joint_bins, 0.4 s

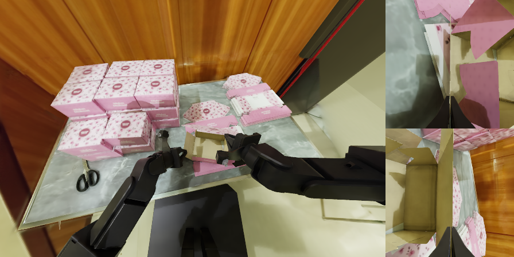R joints -36 50 90 -135 20 -7 62, 400 -96 158, 78 39 -48, 55 -10 83, 1. L joints -15 -17 -26 123 44 24 -51, 379 60 49, 49 -59 -64, -13 -78 61, 1. Torso joints 89. Base. Camera 220 25 518, 50 0 -86, 0 -100 0

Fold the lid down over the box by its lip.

167 121 146 139 221 113 139 0 128 128 128 128 128 129 128 0 128 128 128 128
